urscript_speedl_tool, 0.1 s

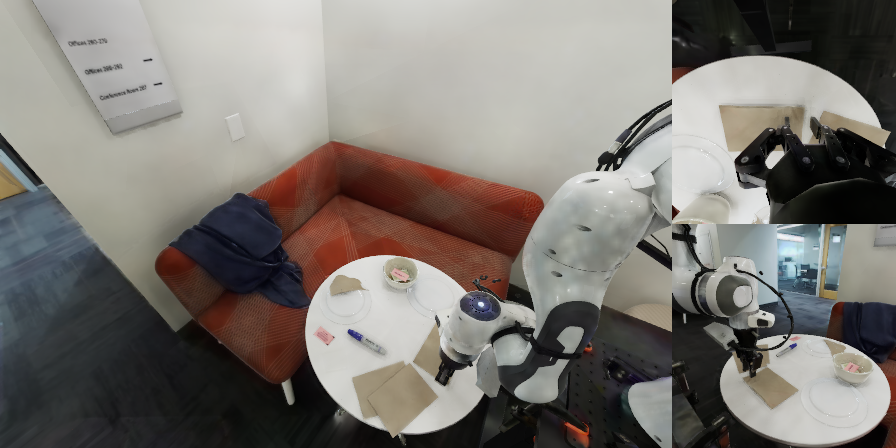R 271 831 289, 1 100 -1, -64 0 -77, 41. Camera 867, -3 66 75, 100 4 0

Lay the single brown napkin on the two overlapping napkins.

speedl(in_tool([0.000, -0.001, 0.026, 0.00, 0.00, 0.00]), a=5)
rq_move(134)
